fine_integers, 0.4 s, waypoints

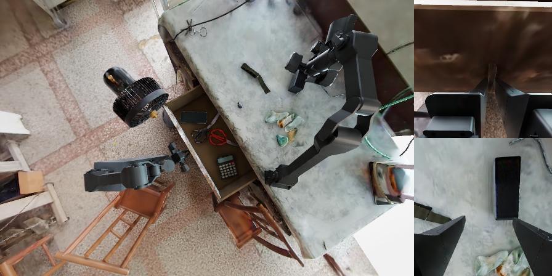R 460 -495 356, 18 -8 -98, -42 -91 -1, 69. L 118 27 90, 43 -72 -54, -85 -52 1, 7. Camera 133 -78 937, 8 -1 -100, 1 -100 1
45963,-49495,35602,30178,-6611,3042,6895,11833,2654,8957,21019,-11676,11334,652

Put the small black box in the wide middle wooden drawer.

47771,-55096,35798,30273,-5663,3527,6976,11852,2830,8768,21105,-11756,11257,0
